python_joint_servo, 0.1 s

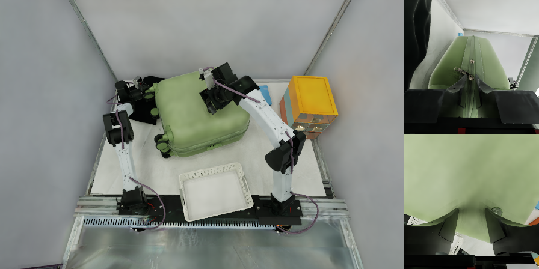R joints 35 113 126 -64 -3 -6, 380 -23 256, 46 41 -79, 68 -74 1, 57. L joints 14 152 113 29 75 -84, 589 275 120, 48 -87 -4, 8 0 100, 15. Camera -161 2 956, 49 3 -87, 1 -100 -3
right.servo_j([0.610, 1.980, 2.192, -1.117, -0.052, -0.099])
right.gripper.move(0.057)
left.servo_j([0.247, 2.649, 1.979, 0.501, 1.312, -1.469])
left.gripper.move(0.015)

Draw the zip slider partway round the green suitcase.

right.servo_j([0.608, 2.005, 2.157, -1.163, -0.056, -0.099])
right.gripper.move(0.058)
left.servo_j([0.321, 2.434, 1.616, 0.566, 1.302, -1.359])
left.gripper.move(0.000)
